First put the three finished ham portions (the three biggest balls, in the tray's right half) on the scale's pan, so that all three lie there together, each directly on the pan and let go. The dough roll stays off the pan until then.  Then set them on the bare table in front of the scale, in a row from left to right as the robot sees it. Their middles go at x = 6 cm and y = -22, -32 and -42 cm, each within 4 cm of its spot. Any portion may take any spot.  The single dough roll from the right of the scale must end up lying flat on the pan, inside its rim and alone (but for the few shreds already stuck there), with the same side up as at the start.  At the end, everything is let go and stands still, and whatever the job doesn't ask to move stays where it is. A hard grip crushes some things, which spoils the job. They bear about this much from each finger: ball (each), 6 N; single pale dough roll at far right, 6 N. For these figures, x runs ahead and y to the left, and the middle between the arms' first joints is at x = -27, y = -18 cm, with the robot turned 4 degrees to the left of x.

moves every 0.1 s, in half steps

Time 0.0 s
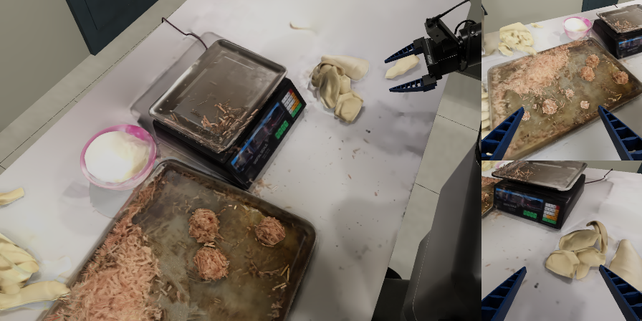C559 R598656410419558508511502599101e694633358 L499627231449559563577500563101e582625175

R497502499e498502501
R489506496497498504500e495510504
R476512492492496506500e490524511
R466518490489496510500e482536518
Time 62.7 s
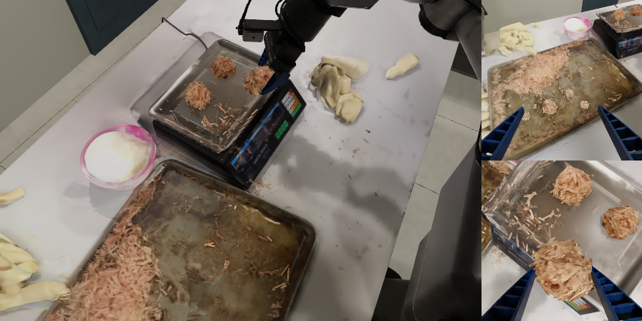C559 R515647395458591494484499599072e606595401 L499627231449559563577500563101e582625175

R534444479501480502500
R507482497
hold
hold
R502510490500496500500e501504502
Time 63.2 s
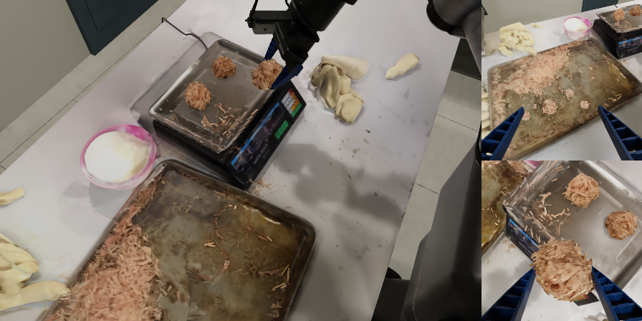C559 R518642394458590492479499598072e609593401 L499627231449559563577500563101e582625175

R507534463503480496500e500510504
R517562428505460496500e498520505
R529586393505446496500e499530507
R546598369502436495500e500536509
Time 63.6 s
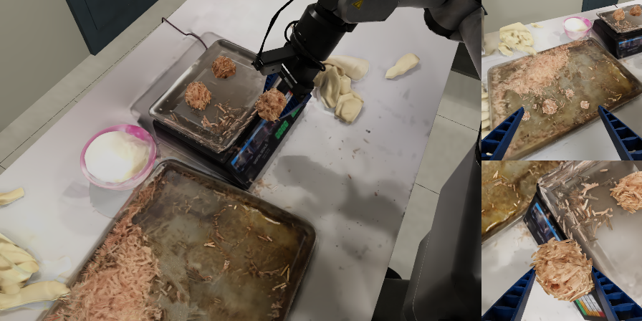C559 R522655377463591483449496586072e610597403 L499627231449559563577500563101e582625175

R563598359500430496500e500538509
R576588357496432497500e502538508
R580570371493440499500e503534507
R571550398493454499500e504528505
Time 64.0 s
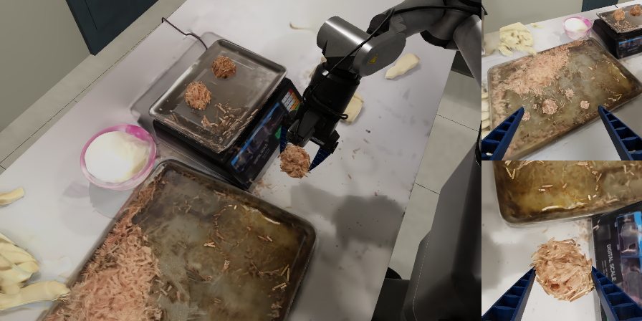C559 R535670353475591468418498557072e610603404 L499627231449559563577500563101e582625175

R548530437494472501500e502518504
R518512474496490502500e503508501
R505502496
hold
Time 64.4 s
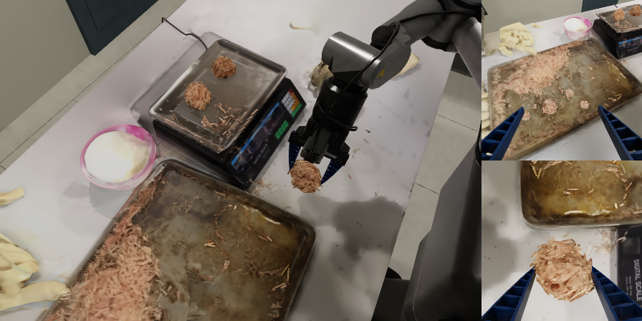C559 R541674345479591463412499547072e610606404 L499627231449559563577500563101e582625175

hold
hold
R497512499
R500526500
R504534498
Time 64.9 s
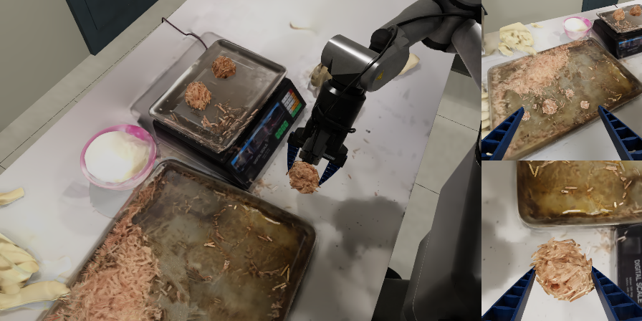C559 R541676345478590463412498548072e610607405 L499627231449559563577500563101e582625175

R504534498
R503532496
R504530498
R504530498
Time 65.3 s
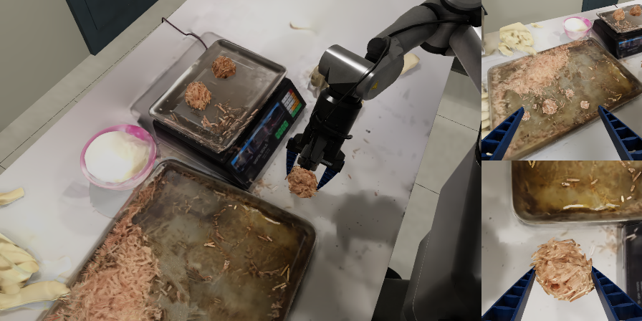C559 R541681345478590463412498548072e610609405 L499627231449559563577500563101e582625175

R503532496
R503534496
R502534499
R502532499
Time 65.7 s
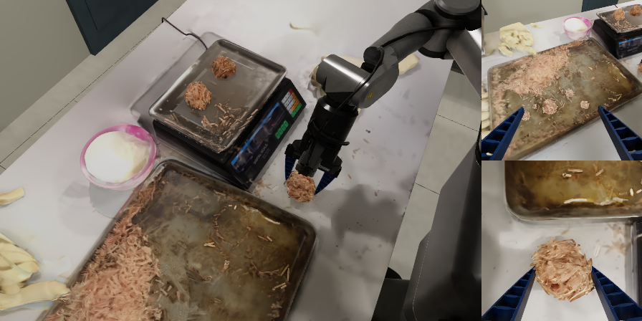C559 R541688345478590463412498548072e609612405 L499627231449559563577500563101e582625175

R502528499
R502522499
R502516499
R502510499499500498522
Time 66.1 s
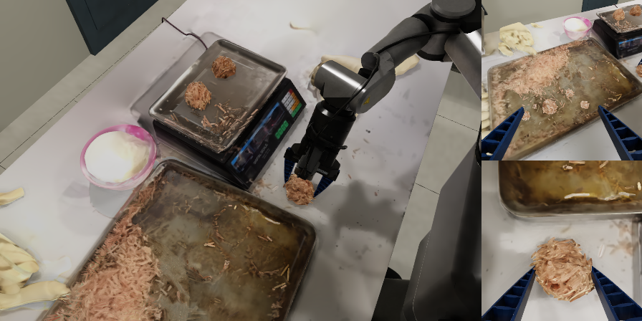C559 R541691345478590463412498548076e609614405 L499627231449559563577500563101e582625175

R502504499499500498522
R502500499499500498513
R502498499
R500482500
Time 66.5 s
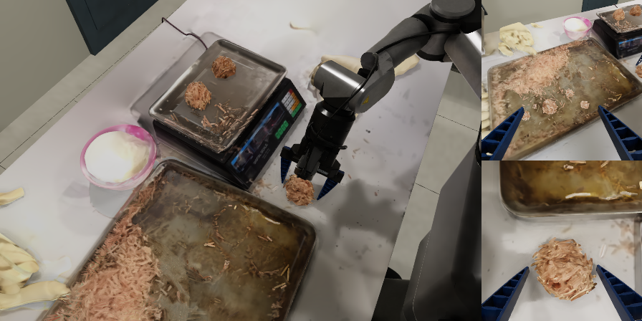C559 R541691344479590462412500548093e609613404 L499627231449559563577500563101e582625175

R498464501
R473436522503512501505
R449416542502526499505
R434406552501532502500
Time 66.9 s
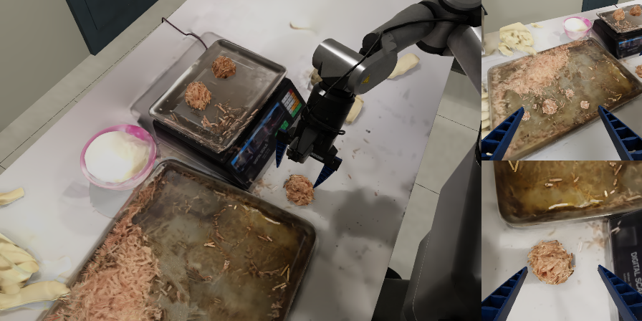C559 R535677349476591465419501558097e608608404 L499627231449559563577500563101e582625175

R434406552502532504500
R436406551501530502500
R436404548501530502500
R436404546501530502500
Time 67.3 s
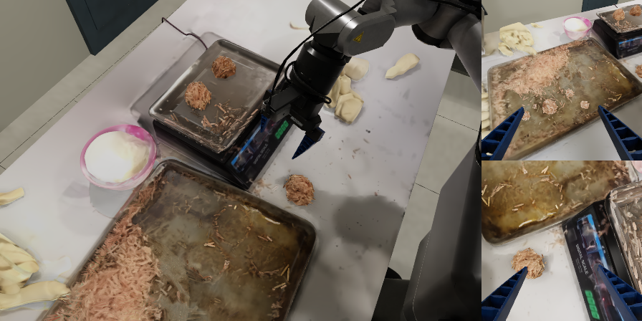C559 R523659360468591472434500575097e604601401 L499627231449559563577500563101e582625175

R436406546501530502500
R461444525501518502500
R487480504
hold
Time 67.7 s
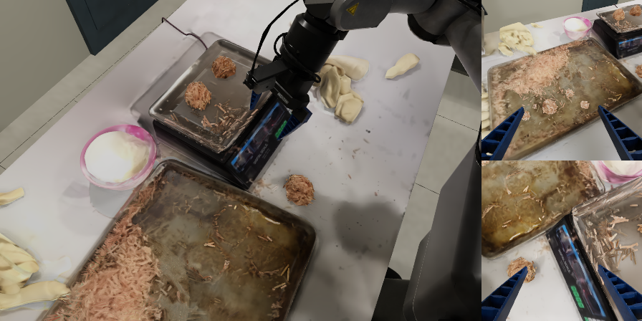C559 R516649365465590476442499582097e600597399 L499627231449559563577500563101e582625175

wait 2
R491500504500504500500e495502498
R467498518499512503500e486504493
R434496534497524508500e472508489
R408496548496536511500e460514481
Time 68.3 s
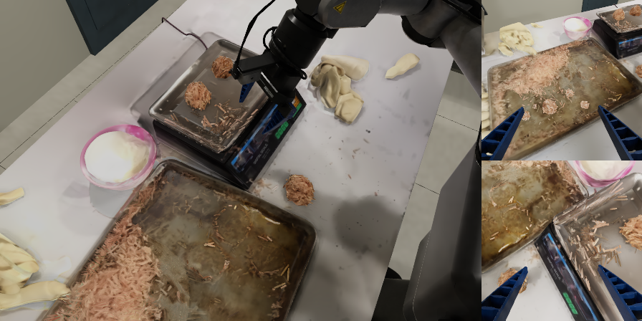C559 R506648370459589481454498589097e596598397 L499627231449559563577500563101e582625175

R398502560494544512500e452518474
R395506568495548513500e449520471
R403512575494550512500e449520467
R416518575496548511500e450520464
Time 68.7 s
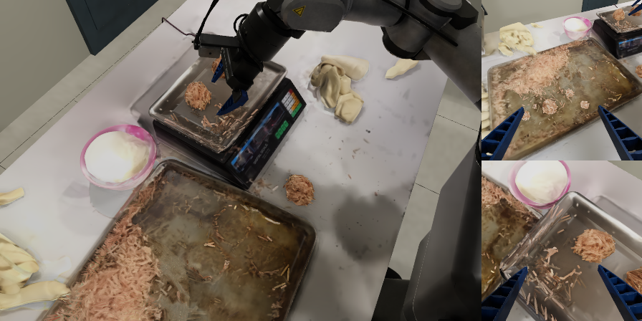C559 R485649385446584495488498599097e586601391 L499627231449559563577500563101e582625175

R433522574497544508500e454520464
R450524562498538505500e461518465
R465520548498530505500e471514472
R481514525499516503500e483510484
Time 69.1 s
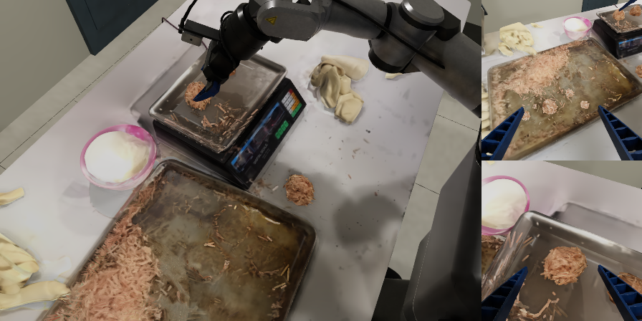C559 R476653396443582508512499599097e579604385 L499627231449559563577500563101e582625175

R494508512e492504493
hold
hold
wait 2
R499512498
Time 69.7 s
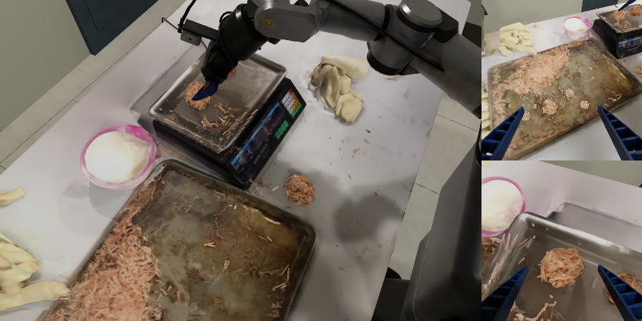C559 R475654398443582509514499599097e578605384 L499627231449559563577500563101e582625175

R497522499
R499526498
R499524498
R497522499
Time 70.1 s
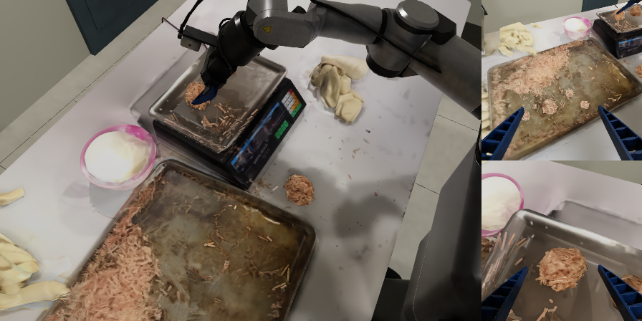C559 R475658398443582509514499599097e578607384 L499627231449559563577500563101e582625175

R499522498
R500518500
R500516500500500500495
R500514500500500500495
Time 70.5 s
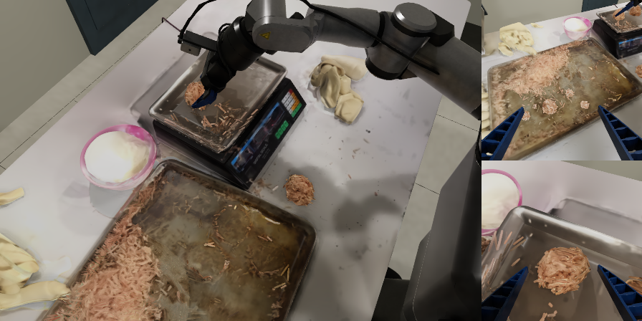C559 R475661398443582509514499599095e578608384 L499627231449559563577500563101e582625175

R502514499
R501514502
R501512502
R501512502
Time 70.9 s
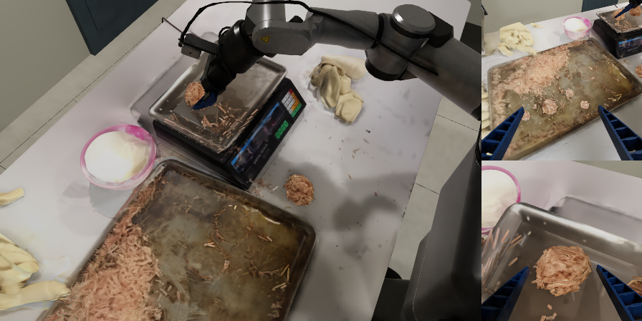C559 R475663398443582509514499599093e578609385 L499627231449559563577500563101e582625175

R500512500
R502512499
R502510499
R500510500
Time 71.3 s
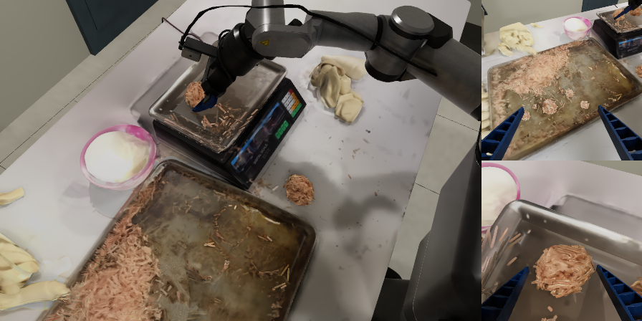C559 R475664397443582509514499599093e578610385 L499627231449559563577500563101e582625175

R501510502
R503508501
R503506501500500500495
R501502502500500500495
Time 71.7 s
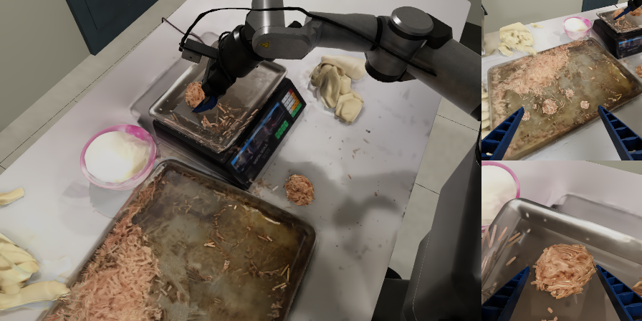C559 R475665397443581509514499599090e579611385 L499627231449559563577500563101e582625175

R502502504500500500495
R501502502500500500495
R501502502500500500495
R501502502499502498495
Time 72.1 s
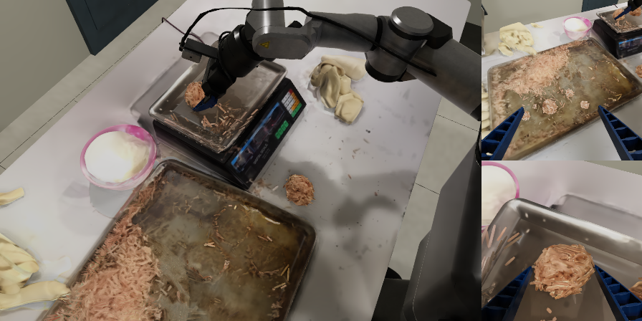C559 R475665398443581509514499599084e579611385 L499627231449559563577500563101e582625175

R503502501499502498495
R502502499500500500495
R501502497500500500495
R501502502500500500495
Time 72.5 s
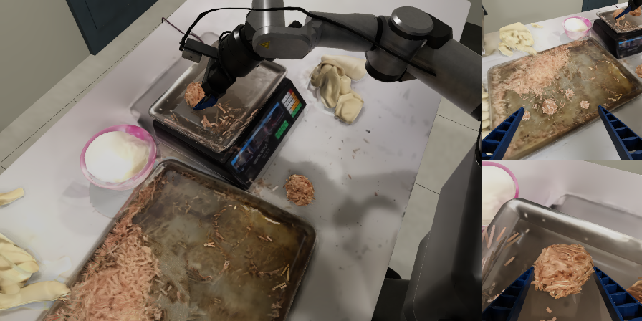C559 R475665398443581509514499599078e579611385 L499627231449559563577500563101e582625175

R500502500500500500495
R500502500500500500495
R500502500500500500495
R500502500500500500495
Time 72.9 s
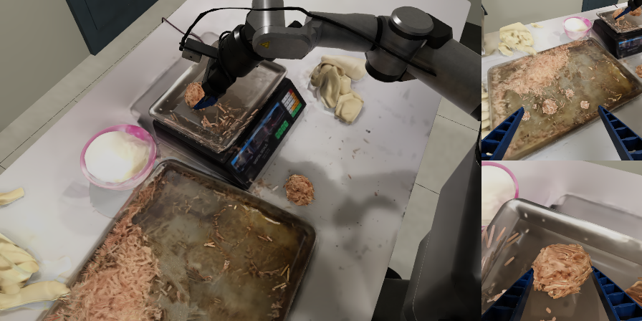C559 R475665398443581509514499599073e579611385 L499627231449559563577500563101e582625175

R500502500500500500495
R502502499499500498495
R502496499499500498508
R502490499
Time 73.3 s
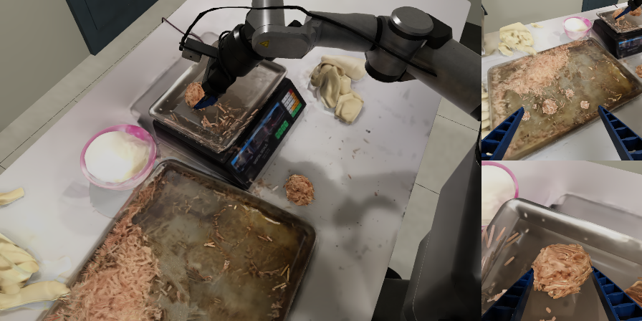C559 R475665398443582509514499599073e578611385 L499627231449559563577500563101e582625175

R500490500
R497492499
R496492497
R496492497
R497492499
R497492499
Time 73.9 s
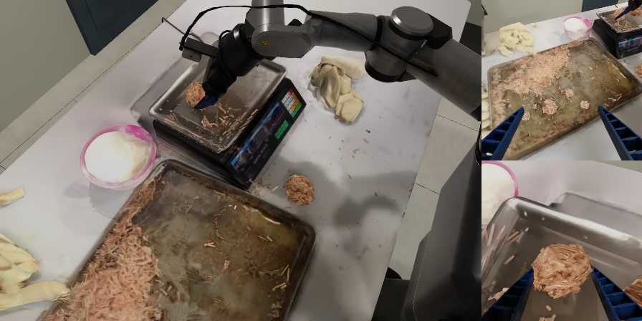C559 R475665398444582509514499599073e578610385 L499627231449559563577500563101e582625175

R497492499
R498494501
R498496501
hold
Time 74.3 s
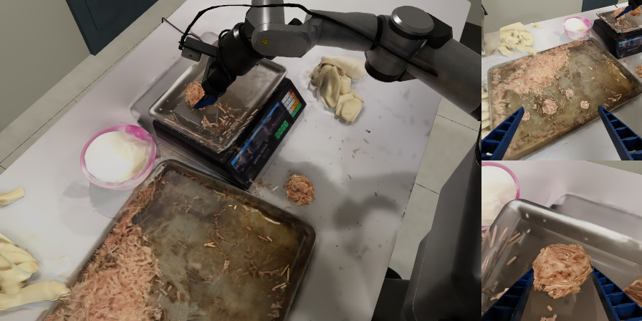C559 R475664397443582509514499599073e578610385 L499627231449559563577500563101e582625175

hold
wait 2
R501490502
R499480503501500502500
R530446503501484502500
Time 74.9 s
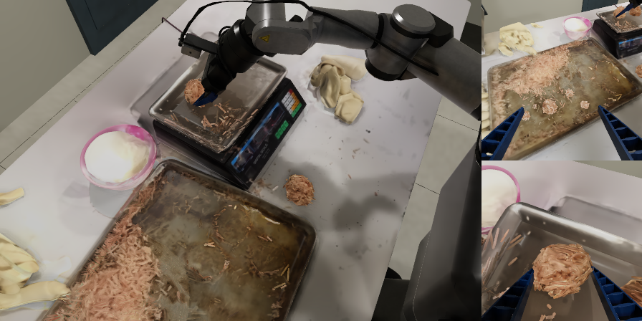C559 R475662398443582509514499599073e578609385 L499627231449559563577500563101e582625175

R563418503501468502500
R576404510501464502500
R576408506500462500500
R542444504499478503500
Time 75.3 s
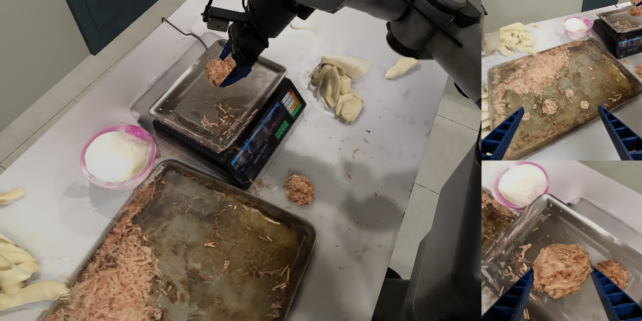C559 R490644398443582493486498599073e591602395 L499627231449559563577500563101e582625175

R508480503
R500502496
hold
hold
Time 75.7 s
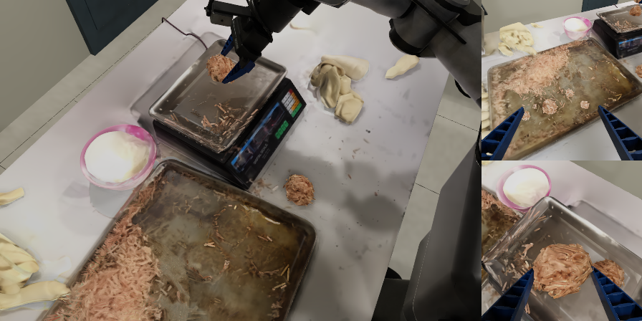C559 R491643398442581493485498599073e593602396 L499627231449559563577500563101e582625175

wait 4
R507506497499496498500e504502503
R524520486498486496500e518512514
R551536473498470496500e539524526
R579546460496458497500e560532538
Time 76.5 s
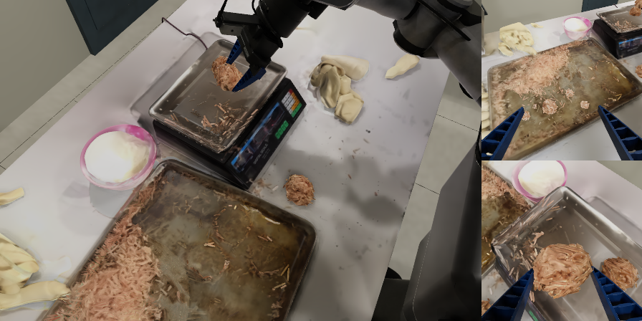C559 R498647394445582482469500595073e598605399 L499627231449559563577500563101e582625175

R604548453496450497500e577534541
R623546446499444498500e586532536
R635540440500440500500e592524531
R640536435500442500500e593516522
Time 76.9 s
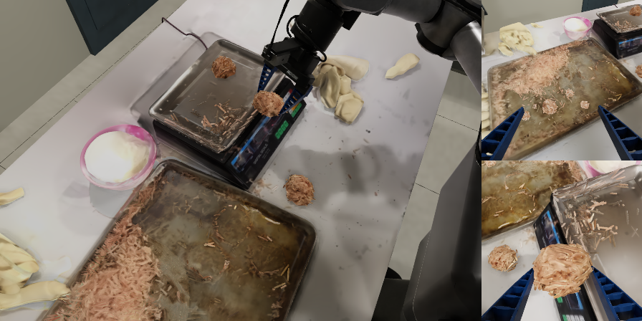C559 R523655381457581460432500574073e615610406 L499627231449559563577500563101e582625175

R634530438502446499500e587506514
R622524444502452499500e572500508
R597518456502464499500e557496504
R560512473502478499500e534496502
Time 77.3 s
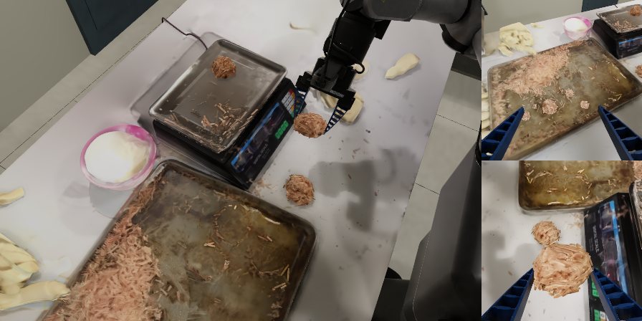C559 R545659370471582450413499549073e628610408 L499627231449559563577500563101e582625175

R526504490500492500500e513500500
R506500499
hold
hold
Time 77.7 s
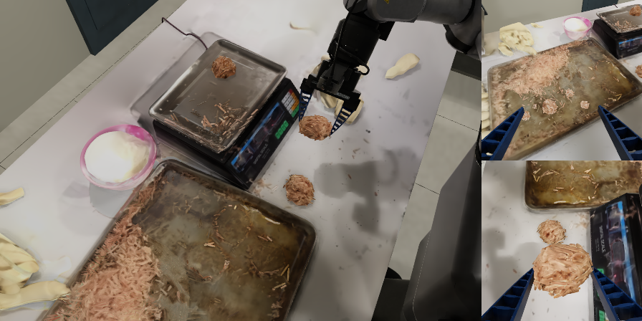C559 R547659370471581449412499548073e630611408 L499627231449559563577500563101e582625175

hold
R504520500e500506500
R510568497501500497500e512518501
R523618491e524530500
R540642481e535534499
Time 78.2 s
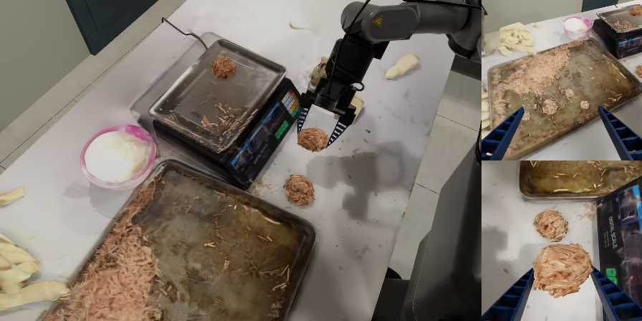C559 R548675369471582450412498548073e633614408 L499627231449559563577500563101e582625175

R551630476e536530496
R542586478e528520498
R523538489e514508498
R507510497
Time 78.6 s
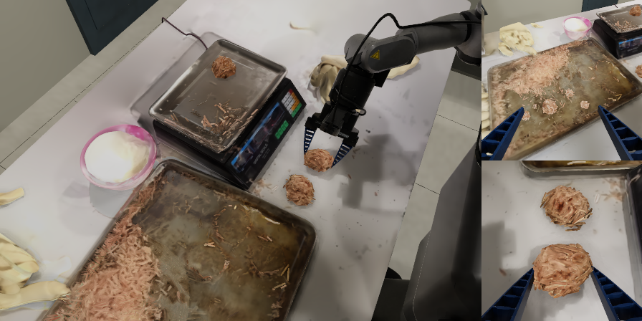C559 R555689366472582450412500548073e637618407 L499627231449559563577500563101e582625175

hold
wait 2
R502508499499498503500
R503512501
R503512501
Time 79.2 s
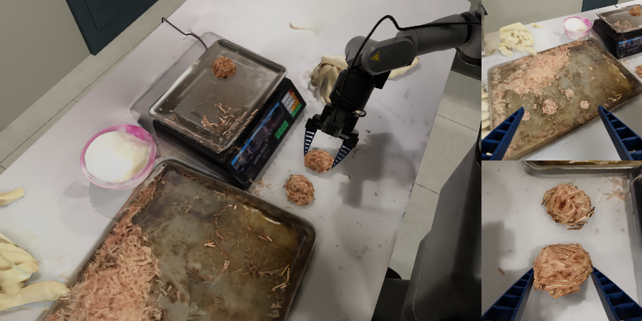C559 R555690366472581449412499547073e637618407 L499627231449559563577500563101e582625175

R500512500
R499508498500500500518
R500502500500500500518
R500498500500500500510
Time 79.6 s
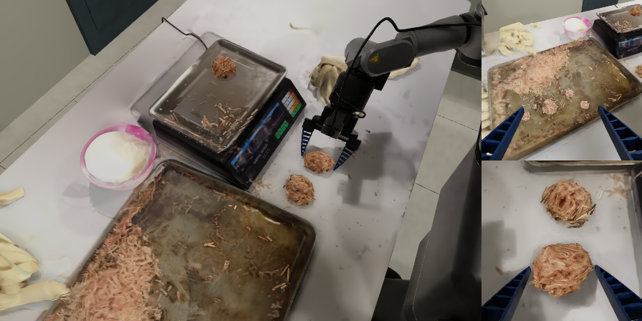C559 R555692366472582449412499547089e638619407 L499627231449559563577500563101e582625175

R500494500
R500478500
R497462499
R473434522501516502500
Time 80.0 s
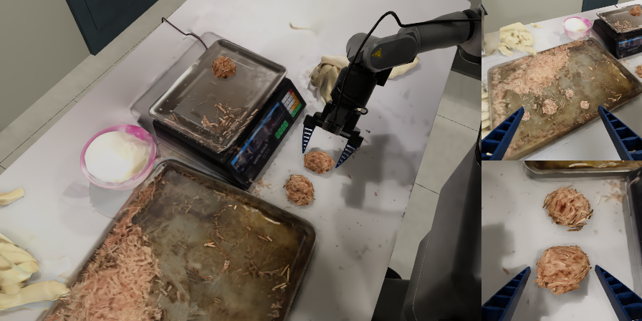C559 R555686366471581450413500549089e638616407 L499627231449559563577500563101e582625175

R450414544501532502500
R438404556501538502500
R437404554501538502500
R437404554504538503500
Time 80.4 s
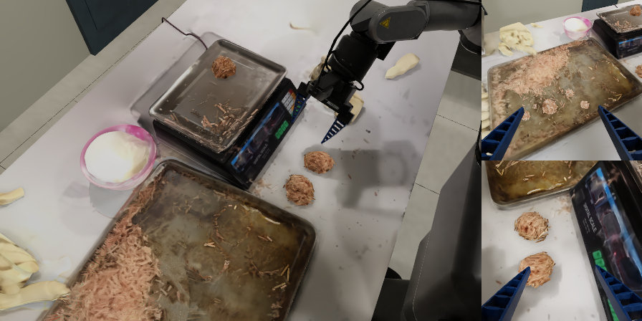C559 R543669376459582459430501572089e636610407 L499627231449559563577500563101e582625175

R439402553504538503500
R438400552502536504500
R437400550502536504500
R460438528502520504500
